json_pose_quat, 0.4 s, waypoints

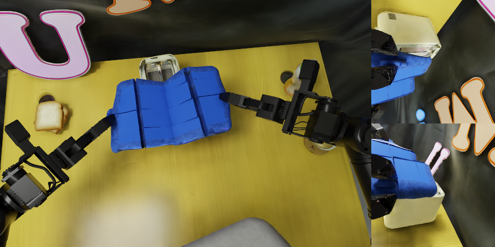R 475 -110 271, 51 71 -48, 5 -59 -81, 21. L 448 193 274, 67 -65 -36, -5 -52 85, 16. Camera 186 26 1018, 29 -3 -96, -11 -99 0
{"right": {"position": [0.475, -0.110, 0.271], "rotation": [0.445, -0.856, 0.096, -0.245], "gripper": 0.021}, "left": {"position": [0.448, 0.193, 0.274], "rotation": [0.463, 0.810, 0.156, 0.325], "gripper": 0.016}}

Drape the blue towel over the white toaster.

{"right": {"position": [0.501, -0.108, 0.271], "rotation": [0.452, -0.852, 0.098, -0.245], "gripper": 0.000}, "left": {"position": [0.473, 0.195, 0.274], "rotation": [0.464, 0.809, 0.157, 0.324], "gripper": 0.000}}
